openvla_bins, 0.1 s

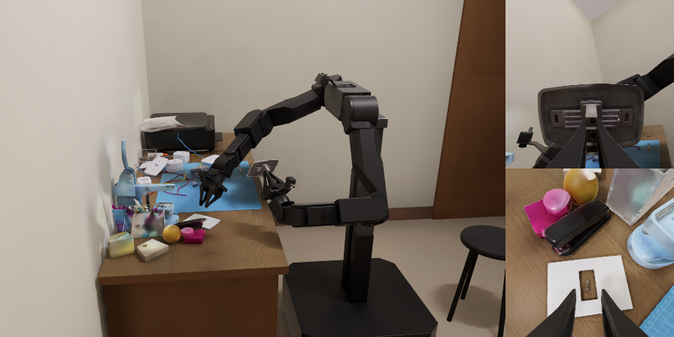R -188 136 1761, -42 87 -28, -81 -22 54, 25. L 53 20 1679, -39 -84 39, 77 -7 63, 10. Camera 803, 0 -94 -34

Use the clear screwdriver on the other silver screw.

132 113 136 128 125 128 70 125 126 134 129 134 126 0
